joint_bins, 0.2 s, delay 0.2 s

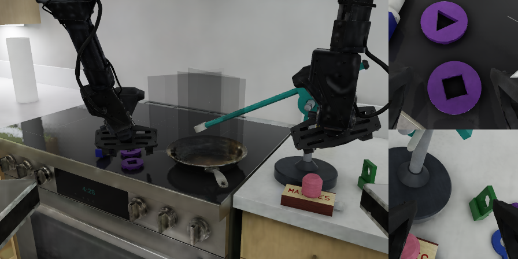R joints 24 31 55 48 -62 -26, 372 -281 145, 81 -36 -46, -21 -91 36, 75. L joints -20 53 8 -38 -28 22, 552 175 39, 78 4 -63, 5 -100 0, 77. Camera -290 7 397, 94 0 -33, 0 -100 0

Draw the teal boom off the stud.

130 142 110 132 104 120 249 128 128 128 128 128 128 255
